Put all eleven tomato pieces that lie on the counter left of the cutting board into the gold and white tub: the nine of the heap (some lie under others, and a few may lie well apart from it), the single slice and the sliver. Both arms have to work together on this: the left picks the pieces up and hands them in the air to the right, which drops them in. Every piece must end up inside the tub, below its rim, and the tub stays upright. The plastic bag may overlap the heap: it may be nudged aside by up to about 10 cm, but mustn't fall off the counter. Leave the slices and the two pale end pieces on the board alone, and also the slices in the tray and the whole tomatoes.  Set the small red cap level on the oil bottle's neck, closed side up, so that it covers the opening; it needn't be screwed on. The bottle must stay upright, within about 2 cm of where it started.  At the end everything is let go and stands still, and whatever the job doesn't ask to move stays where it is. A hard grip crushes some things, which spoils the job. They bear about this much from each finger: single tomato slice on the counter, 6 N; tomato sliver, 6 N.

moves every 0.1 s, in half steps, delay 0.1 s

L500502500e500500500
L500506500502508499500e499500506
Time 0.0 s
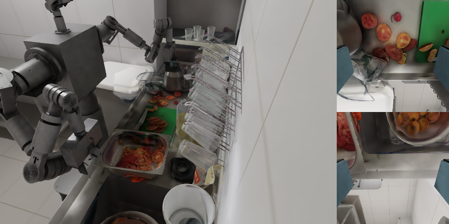C539 R425660368499600499472499404082e396636343 L500658560502600497475497403082e475634593

L503512498502516499500e500500510
L506518498503522501500e497500514
L506524498503528501500e497500517
L506530498502532499500e496502522
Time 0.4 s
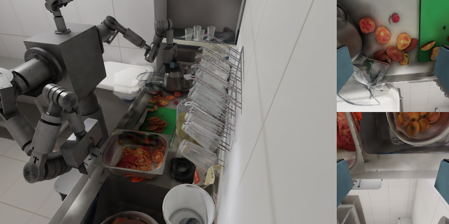C539 R425660368499600499472499404082e396636343 L501661558502600496462497408082e475634595

L508538497502536499500e493502526
L507542500503538501500e495500528
L507546503504542499500e493498529
L507552503504546499500e491498530
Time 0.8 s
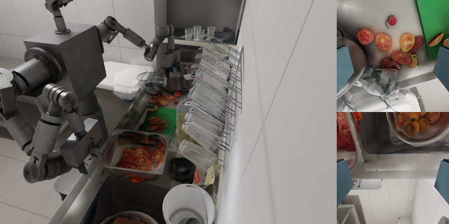C539 R425660368499600499472499404082e396636343 L504669557502600496438498422082e473634600

L504556507503546501500e491498530
L502558511504548499500e491498533
L500562514504548499500e490496531
L500562517503548501500e490498531
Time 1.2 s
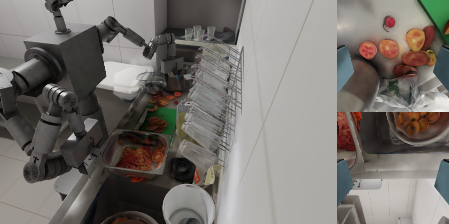C539 R425660368499600499472499404082e396636343 L505681557502600497414500450082e471633607

L497562521506548501500e490496528
L496562522506546501500e491494526
L492558524503544501500e489496527
L491554526503542501500e489496527
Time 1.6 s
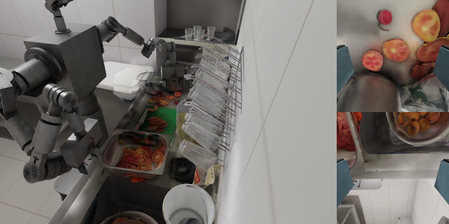C539 R425660368499600499472499404082e396636343 L506695561501600498401501484082e469633613

L491550526504538502500e492494520
L490544524504532502500e492496517
L488538522503528501500e494496516
L490530521503524501500e495496513
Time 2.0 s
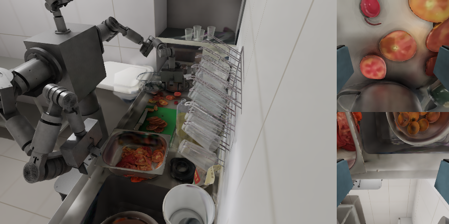C539 R425660368499600499472499404082e396636343 L504705565501600498401501511082e468632618

L491522516503518501500e496498508
L494512509501510502500e498500504
L496506505e500500500
L497502502
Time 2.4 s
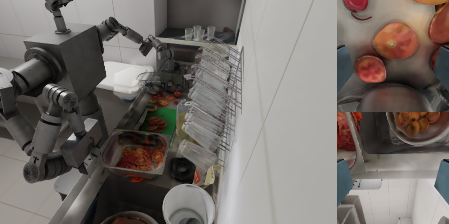C539 R425660368499600499472499404082e396636343 L504709568501600499402501521082e467631620

hold
hold
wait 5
R500500500500500500464 L499510498
R500500500500500500464 L498518497
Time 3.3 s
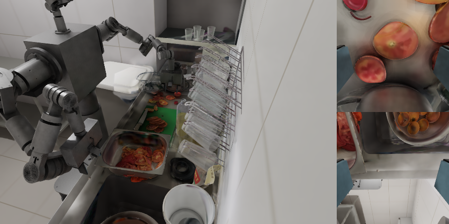C539 R425660368499600499472499404075e396636343 L503709568500600499402500521082e466632620

R500500500500500500479e487478477 L497520499
R500500500500500500494e484474472 L497516499500502500500e483542490
R498500494 L497514499e479546487
L495516496
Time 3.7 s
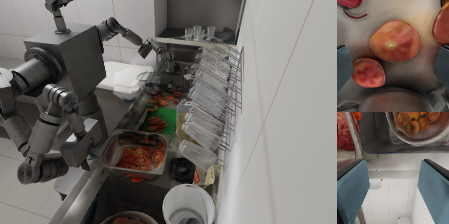C539 R424660368499600499472499404048e395634340 L503713568500600500403500522082e465636618

L499514498
Re489480481 L499512498
Re490480482 L497510499
L498510501502502499500e492522491
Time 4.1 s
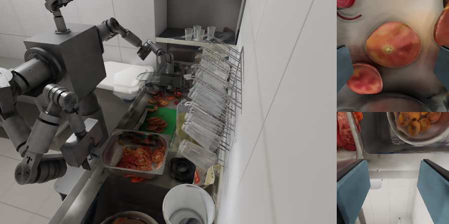C539 R425660368499600500472499404047e394633339 L502716568500600500402500522082e463639617

L500508500e491522490
L498508497
L499506498
L500506500
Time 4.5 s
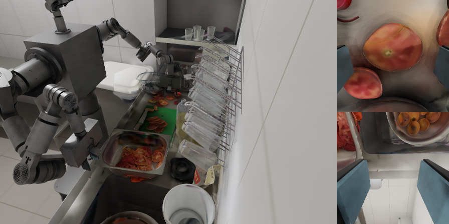C539 R425660368499600500472499404047e394632338 L502717568501600500403501523082e462642616

L500506500
L500504500
L500504500
L498506501
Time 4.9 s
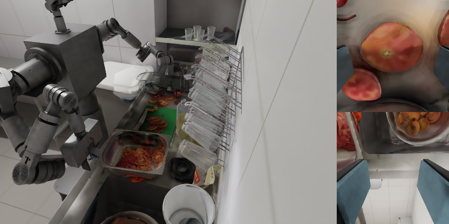C539 R425660368499600500472499404047e393632338 L502718568500600501403500523082e462643616

L498506501
L500504500
L500504500e496512493
L500504500e496512493
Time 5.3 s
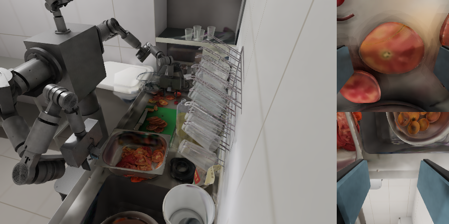C539 R425660368499600500472499404047e393632338 L502719568501600500403501523082e461643616

L499506498
L500506500
L500504500
L500504500
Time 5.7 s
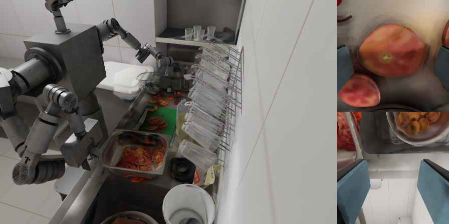C539 R425660368499600500472499404047e393632338 L502720568500600500403500523082e461645615

hold
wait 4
L500502500
L500504500
hold
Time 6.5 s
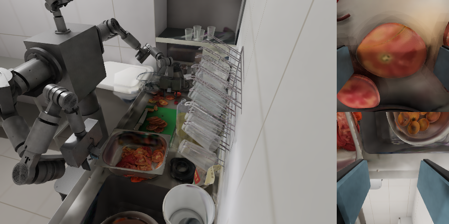C539 R425660368499600500472499404047e393632338 L502721568500600501403500523082e460645615

L500502500
L500504500
L500504500
hold
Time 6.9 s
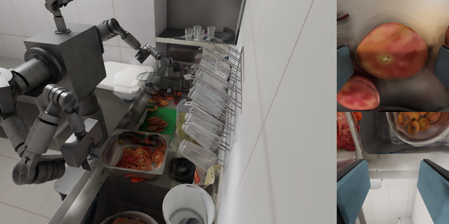C539 R425660368499600500472499404047e393632338 L502722568500600501403500523082e460645615

L500504500
L500504500
L500504500
L500504500
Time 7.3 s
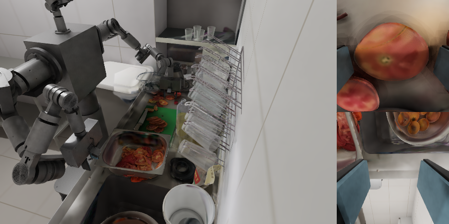C539 R425660368499600500472499404047e393632338 L502722568500600501403500523082e460646615

hold
L500504500
L500504500
L500504500
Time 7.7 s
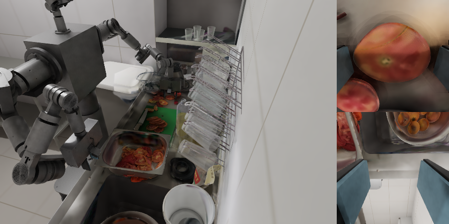C539 R425660368499600500472499404047e393632338 L502723568501600501403500523082e460646615

L500504500
L500504500
L498504501
L498504501
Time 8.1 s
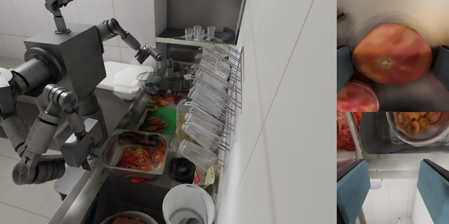C539 R425660368499600500472499404047e393632338 L502724568500600500403500523082e460646615

hold
L502502499
L500504500
L500504500
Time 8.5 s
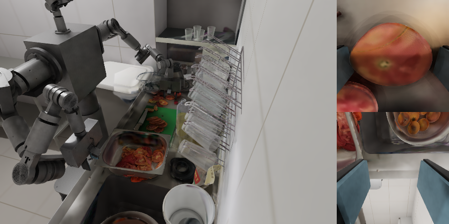C539 R425660368499600500472499404047e393632338 L502724568500600501403500523082e460646615

L500500500
hold
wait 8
L500500500500500500475
L500500500500500500475
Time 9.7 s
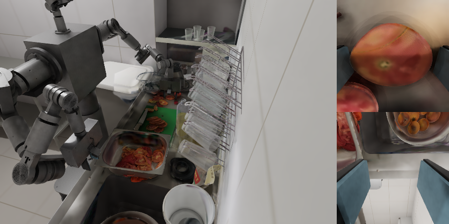C539 R425660368499600500472499404047e393632338 L502724568500600500403500523076e460646615

L500488500500500500489
L500470500500500500488
L502454499500500500488
L500442500
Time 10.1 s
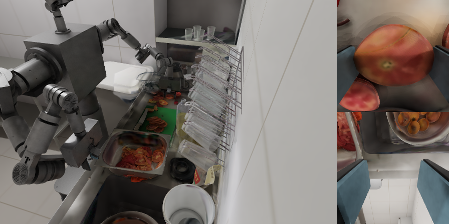C539 R425660368499600500472499404047e393632338 L501720567500600500403500524070e460645615

L502466499
L502494499
hold
hold
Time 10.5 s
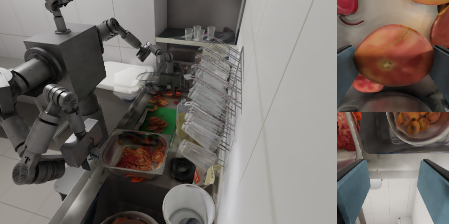C539 R425660368499600500472499404047e394632338 L502713567501600500403501524070e462642616

R506502508502500499500e502502503
R521512531508500497500e509510513
R540524562518500495500e514524524
R554534591526502492500e517534537
R566540615529502490500e521542549
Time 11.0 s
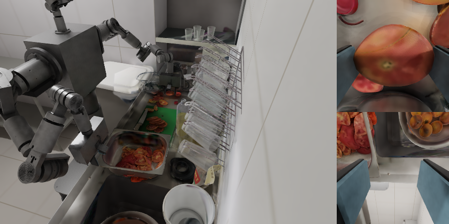C539 R431664378503599510472510405047e396635342 L502714567501600500403501524070e462642616

R575542635533502488500e523550562
R581540653536504485500e519556571
R582536664540504485500e515558579
R577528668539506483500e508558586
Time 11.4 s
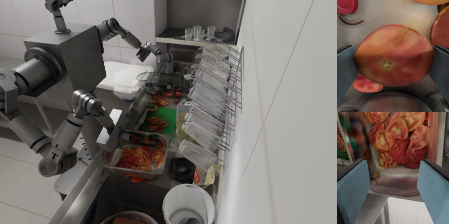C539 R449672409515592535472538412047e400646356 L502714567501600500403501524070e462642616

R571520667538506481500e501556591
R565512664538506481500e495552593
R556502655535506481500e489546594
R547494642531506482500e487538591
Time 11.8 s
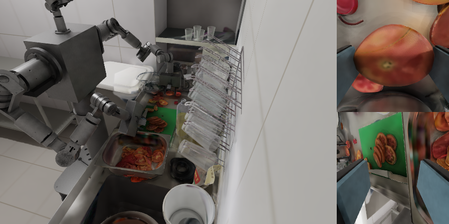C539 R466675445531575559476566429047e400657375 L502714567501600500403501524070e462642616

R537486627528506484500e484530583
R528482606523506484500e483524574
R518482584520504487500e483518560
R511484563515502490500e486512543
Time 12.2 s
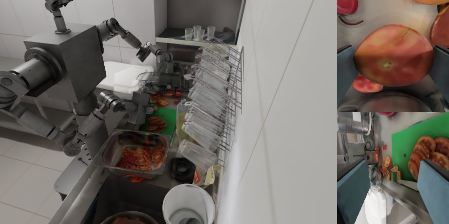C539 R475671470543556571483582445047e397664392 L502714567501600500403501524070e462642616

R506490534507502496500e493506526
R501498512e498502508
hold
hold
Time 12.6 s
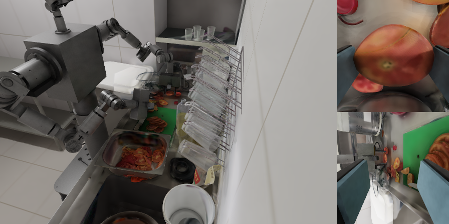C539 R476669477545551573485585449047e396665397 L502714567501600500403501524070e462642615

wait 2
L499492460491502501490e507502486
L494468355469510501490e526504446
L476426243449518503490e547500401
L446380191441526506490e556486368
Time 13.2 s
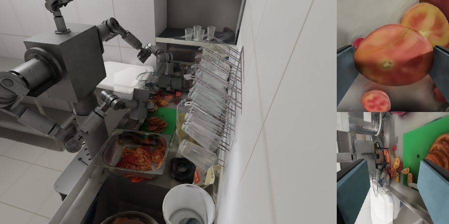C539 R476669477545551573485585449047e395665397 L500709545499599485404503528070e465642608

L419350205444530506490e553470360
L409356265457530507490e540462377
L432404360475520505490e523470419
L473460449488508501490e507488471
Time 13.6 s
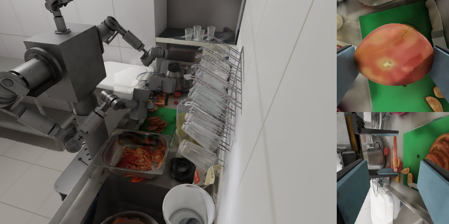C539 R476669477545551573485585449047e395665397 L484680489487586450411511544070e475638583

L496494493
hold
hold
hold
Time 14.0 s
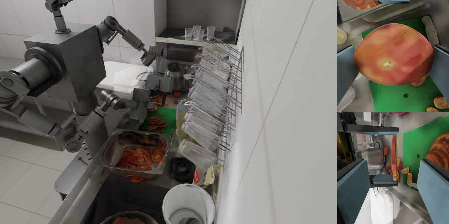C539 R476669477545551573485585449047e395665397 L481678485485584448412512545070e476636579

hold
L492486484e504492481
L473462456e507482454
L469456451e507480449
L486478476e504490473
L497496495
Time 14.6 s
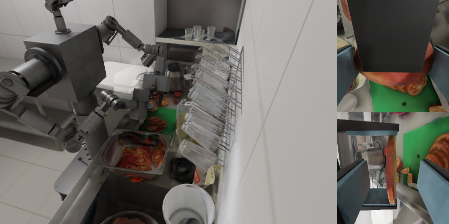C539 R476669477545551573485585449047e395665397 L477671478485584448412512545070e477634573

hold
hold
hold
R500500500500500500460
R500500500500500500460
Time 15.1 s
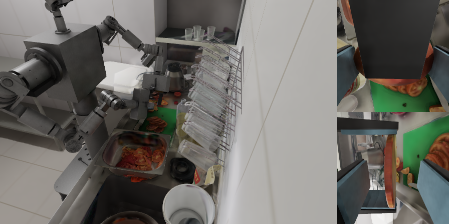C539 R476669477545551573485585449039e395665397 L476671477485584448412512546070e477634573

R500500500500500500469
R500500500500500500488
hold
hold
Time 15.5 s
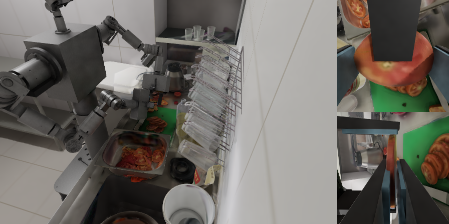C539 R476669477545551573486585449005e396665397 L476671478485584448412512546070e477634572

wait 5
L500500500500500500514
L500498500500500500513
L503488508500500500505e489518488
L505478514e489518488
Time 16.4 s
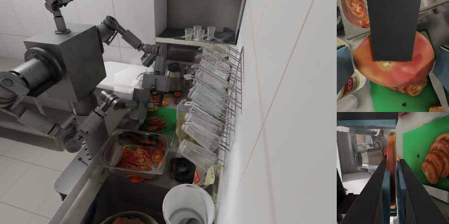C539 R476669477545551573485585449004e396665397 L477671478485584449412512545081e477634573

L504466517
L506458523
L506474513
L503494501e498502494
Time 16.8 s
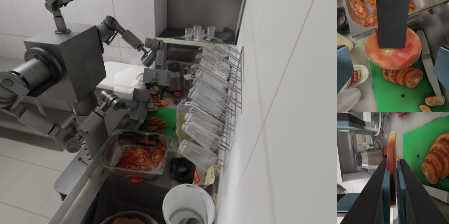C539 R476669477545551573485585449004e396665397 L478664482485584448412513546081e476634573

Le496506491
hold
hold
hold
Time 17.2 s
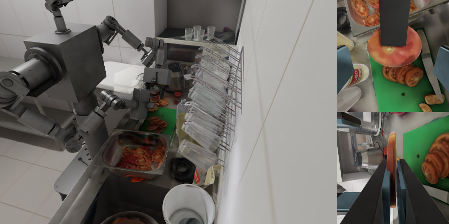C539 R476669477545551573485585449004e395665396 L478664482485584448412512545081e476634573

R516504474497504495496e499500488
R555518400483512485496e499500462
R593528302463522474496e495498431
R609522219449532467496e490494403
R598504156436536466496e483486389
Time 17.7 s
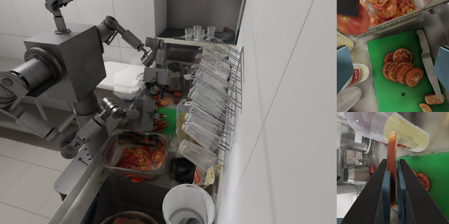C539 R490674446561556555490575435004e394665387 L478664482485584448412512545081e476634573

R549496293462522482496e490490435
R527478286461522485496e485486435
R520450175435532479496e473476407
R504464295462522490496e482484442
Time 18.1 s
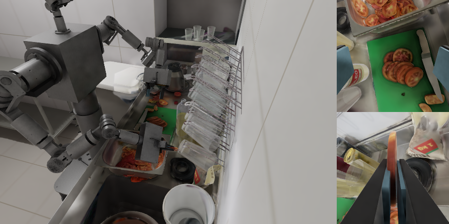C539 R502671386580558517485545412004e391662369 L478664482485584448412512545081e476634573

R487460330468518492496e482484452
R476442289456522491496e475480442
R475456348471518496496e484484458
R489482447490506500496e494494485
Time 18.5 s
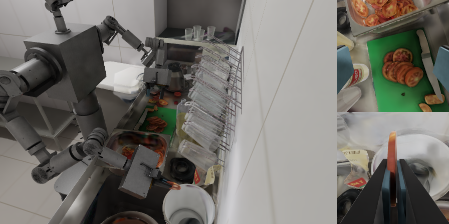C539 R499660343584553487473520406004e386658357 L478664482485584448412512545081e476634573

R499498491
hold
hold
hold
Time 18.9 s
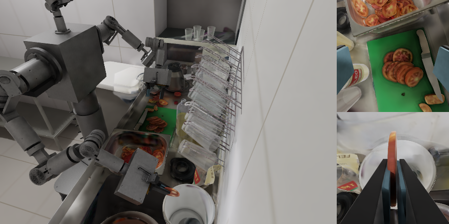C539 R498659339583553484471517406004e386657355 L478664482485584448412512545081e476635573

L509510510504492502500e497508502
L532538534510472508500e483532511
L556572566516448516500e467562522
L564606606525428522500e447584533
L557632645532414526500e432592539
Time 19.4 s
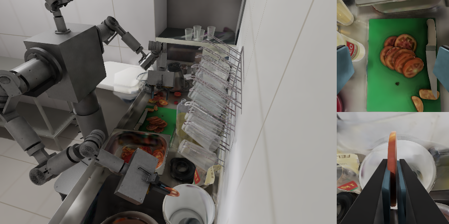C539 R498659339583553484471517406004e386657355 L487675493493588454402501518081e471644576

L534644675539408529500e421590544
L503640691542408530500e415580543
L477620684541418525500e419566540
L462590651535436520500e432548531
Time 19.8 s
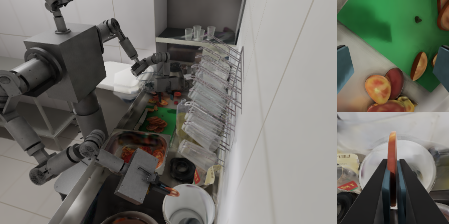C539 R498659339583553484471517406004e386657355 L493704532497598480415487448081e455661584

L469552591519462511500e457528519
L486518533506488506500e484510508
L496504505
hold
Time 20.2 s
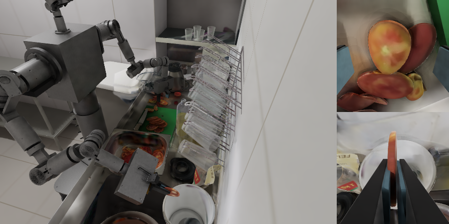C539 R498659339583553484471517406004e386657355 L488714550492599492431489428081e447667588

hold
hold
R504510499 L502506499502498499488
R511520498 L503512498502496499488
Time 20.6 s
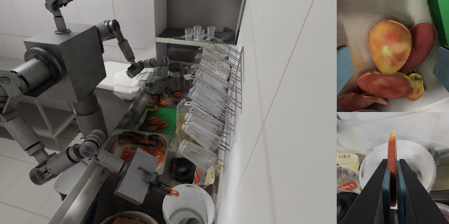C539 R498659339583553484471517406004e386657355 L489715550493599492432489428078e447667588

R511522498 L502514499500496500495
R509518499e492494484 L502512499
R509516499e490490482 L500510500
R507516496 L500510500
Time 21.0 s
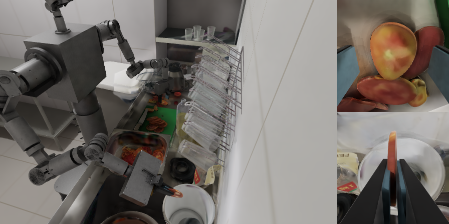C539 R501663339584553485472517406004e386657354 L489717550493599493433490426070e446667588

R506514498 L502510499
R506512498 L500508500500498500500
R506512498 L500508500
R506512498e495494489 L500508500
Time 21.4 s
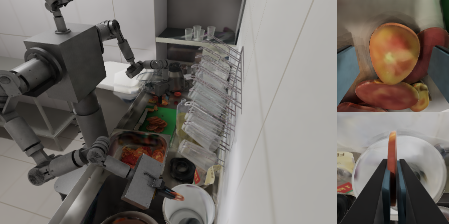C539 R502666338584553484471517406004e386657354 L490719550493600493434490426070e446668588

R503508498e494492487 L500506500
R502506496 L500504500
R504508499 L500504500
R503508501 L500506500
